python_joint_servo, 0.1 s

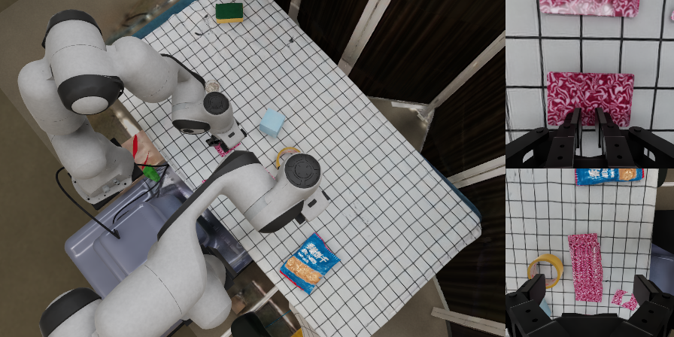R joints 0 -41 -1 -153 1 113 46, 335 -250 317, 2 2 -100, -100 2 -2, 85. L joints -10 13 -14 -155 16 168 8, 354 68 22, 0 0 -100, -100 4 0, 15. Camera 147 -318 1345, 16 17 -97, 75 -66 0
right.servo_j([0.008, -0.718, -0.016, -2.674, 0.010, 1.979, 0.797])
right.gripper.move(0.085)
left.servo_j([-0.179, 0.232, -0.237, -2.704, 0.275, 2.924, 0.147])
left.gripper.move(0.015)

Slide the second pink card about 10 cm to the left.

left.servo_j([-0.163, 0.212, -0.259, -2.709, 0.250, 2.907, 0.167])
